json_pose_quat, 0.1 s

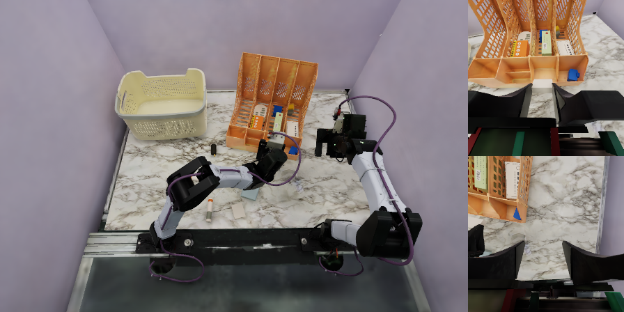R 305 -323 159, 63 -4 -78, -6 -100 0, 85. L 351 -112 104, 93 -25 -28, -26 -97 -2, 45. Camera -173 45 944, 50 -1 -86, -1 -100 0
{"right": {"position": [0.305, -0.323, 0.159], "rotation": [0.011, 0.942, -0.025, 0.334], "gripper": 0.085}, "left": {"position": [0.351, -0.112, 0.104], "rotation": [0.073, 0.791, -0.110, 0.598], "gripper": 0.045}}

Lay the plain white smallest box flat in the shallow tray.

{"right": {"gripper": 0.086}, "left": {"position": [0.376, -0.119, 0.108], "rotation": [0.072, 0.791, -0.105, 0.599], "gripper": 0.039}}
